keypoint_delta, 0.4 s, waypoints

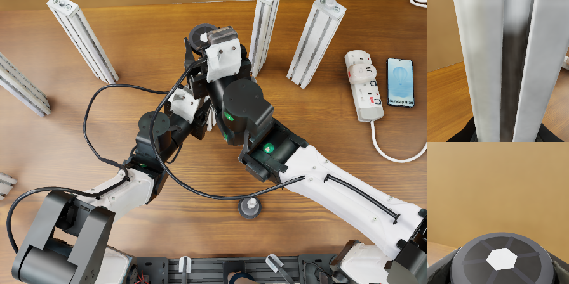R -24 543 366, -34 1 94, 94 1 34, 57. L -26 734 353, 56 19 81, 82 -1 -57, 30. Camera 911, -2 95 31, 100 2 0

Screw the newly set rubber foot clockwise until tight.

R489500497531500516510500497 L501499500486502509512501491
